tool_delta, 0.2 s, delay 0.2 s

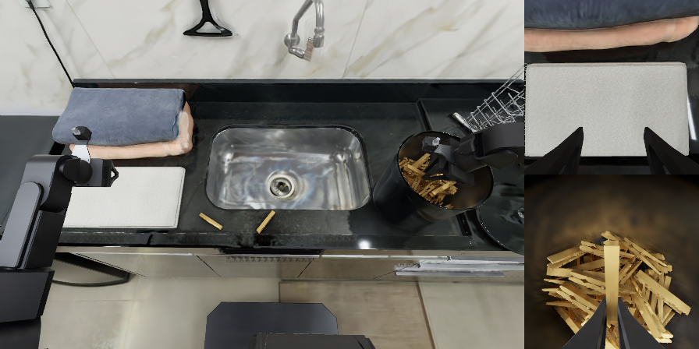R 416 601 318, -33 94 9, 28 0 96, 10. L -425 616 332, 0 91 42, 100 0 -2, 59. Camera 931, -1 88 47, 100 1 0

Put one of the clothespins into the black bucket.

R505501502500500499530 L500500500500500500501
